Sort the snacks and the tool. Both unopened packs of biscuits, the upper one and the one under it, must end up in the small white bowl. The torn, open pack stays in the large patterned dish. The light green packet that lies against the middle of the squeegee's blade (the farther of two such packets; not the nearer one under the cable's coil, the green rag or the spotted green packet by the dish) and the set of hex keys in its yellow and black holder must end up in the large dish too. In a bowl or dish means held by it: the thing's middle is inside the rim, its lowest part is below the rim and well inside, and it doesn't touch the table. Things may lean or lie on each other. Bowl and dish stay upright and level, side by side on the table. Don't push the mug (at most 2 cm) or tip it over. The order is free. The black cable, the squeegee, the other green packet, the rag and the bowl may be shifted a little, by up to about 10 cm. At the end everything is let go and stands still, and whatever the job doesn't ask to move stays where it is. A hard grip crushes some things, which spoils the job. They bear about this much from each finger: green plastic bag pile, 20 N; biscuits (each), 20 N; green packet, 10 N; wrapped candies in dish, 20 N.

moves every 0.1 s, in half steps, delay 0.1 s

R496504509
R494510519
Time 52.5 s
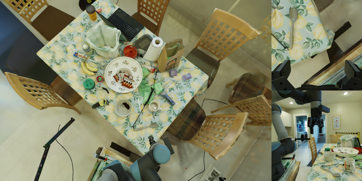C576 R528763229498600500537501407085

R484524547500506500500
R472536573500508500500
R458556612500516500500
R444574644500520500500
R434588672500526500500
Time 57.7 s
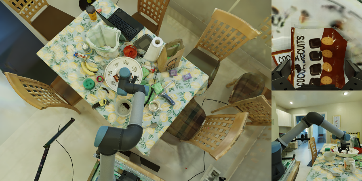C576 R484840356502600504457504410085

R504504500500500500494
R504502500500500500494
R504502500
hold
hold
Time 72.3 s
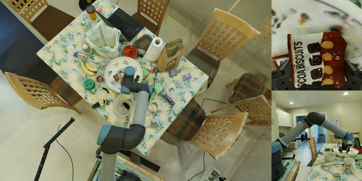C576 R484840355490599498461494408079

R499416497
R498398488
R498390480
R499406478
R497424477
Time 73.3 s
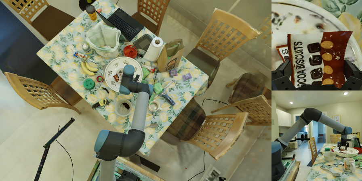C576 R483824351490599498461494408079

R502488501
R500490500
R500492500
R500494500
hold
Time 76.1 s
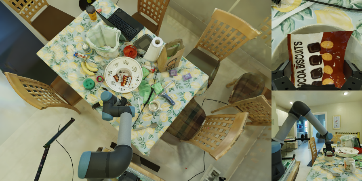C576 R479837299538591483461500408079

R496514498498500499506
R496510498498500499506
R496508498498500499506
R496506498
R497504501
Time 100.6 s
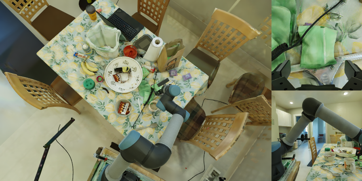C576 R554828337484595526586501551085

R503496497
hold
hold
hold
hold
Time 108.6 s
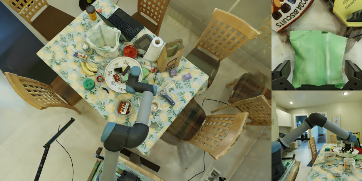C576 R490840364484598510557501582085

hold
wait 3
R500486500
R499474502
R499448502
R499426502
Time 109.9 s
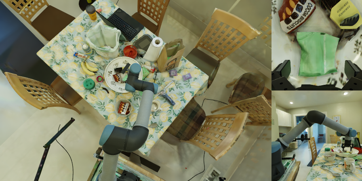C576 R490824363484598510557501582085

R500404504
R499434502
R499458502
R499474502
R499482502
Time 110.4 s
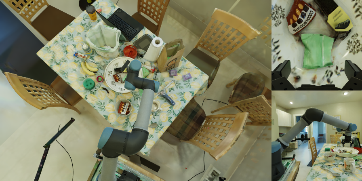C576 R490814363484598510557501582085

R500484504
R500486504
R500488504
R499490502
R499494502
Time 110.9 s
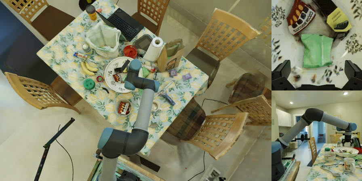C576 R490812364484598510557501582085

hold
hold
hold
hold
hold
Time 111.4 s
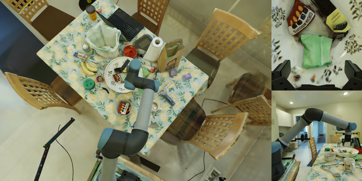C576 R490812364484598511557500582085

hold
hold
hold
hold
hold
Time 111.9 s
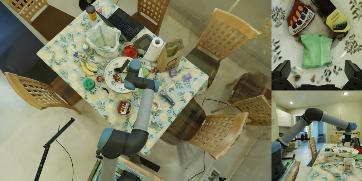C576 R490812364484598511557500582085

hold
hold
hold
hold
hold
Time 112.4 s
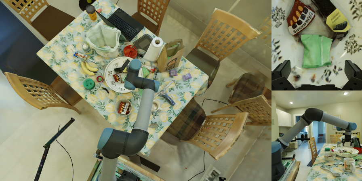C576 R490812364484598511557500582085

done
